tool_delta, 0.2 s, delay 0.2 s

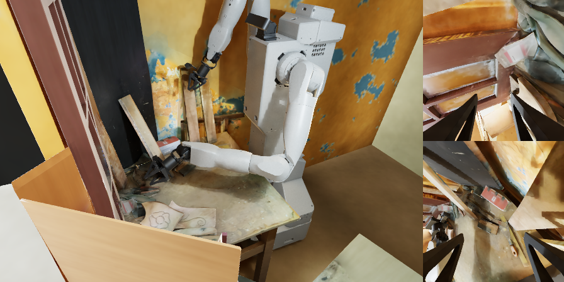R -110 569 1364, -56 80 -20, 26 40 88, 90. L -283 801 858, -74 35 -58, 36 93 10, 48. Camera 981, 0 56 83, 100 0 0

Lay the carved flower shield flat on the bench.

L492526515505482471501
